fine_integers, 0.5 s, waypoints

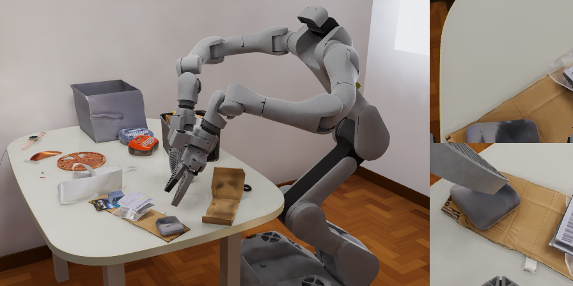R 595 122 127, 29 40 -87, 81 -58 0, 0. L 649 258 127, 51 -2 -86, -6 -100 -1, 96. Camera 1025 1683 841, -32 -88 -34, -94 34 0
59524,12190,12726,-25211,-12974,-6598,0,64910,25783,12700,30176,-858,8376,9584

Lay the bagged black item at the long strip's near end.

58730,10014,13375,-25478,-12408,-6749,2728,64936,25737,12788,30130,-805,8365,9796
